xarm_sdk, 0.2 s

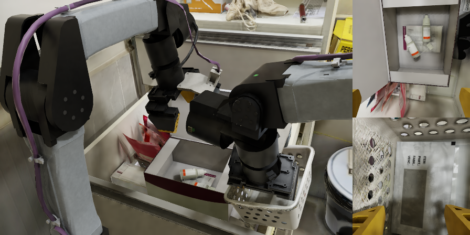R 167 -68 -174, 40 -16 -90, -29 -96 4, 53. L 321 103 -121, 14 -15 -98, -95 26 -18, 93. Camera -241 -10 239, 82 18 -54, 16 -98 -9
right.set_servo_cartesian([167.0, -67.6, -173.6, 177.3, -25.2, -15.7])
right.set_gripper_position(481)
left.set_servo_cartesian([321.3, 102.5, -121.3, -169.8, -6.2, -106.2])
left.set_gripper_position(848)

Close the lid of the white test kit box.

right.set_servo_cartesian([174.4, -54.3, -169.5, 182.3, -25.9, -17.8])
right.set_gripper_position(734)
left.set_servo_cartesian([321.4, 102.7, -121.2, -169.8, -6.1, -106.1])
left.set_gripper_position(850)
